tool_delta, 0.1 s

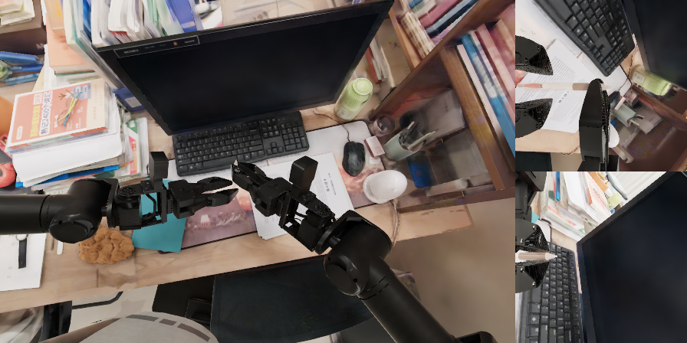R -52 597 169, -66 41 62, 74 49 47, 9. L -67 646 124, 83 47 29, 53 -50 -69, 30. Camera 780, 1 97 25, 100 -1 0

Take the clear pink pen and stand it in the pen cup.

R504513490500500500491 L501500488500500500501
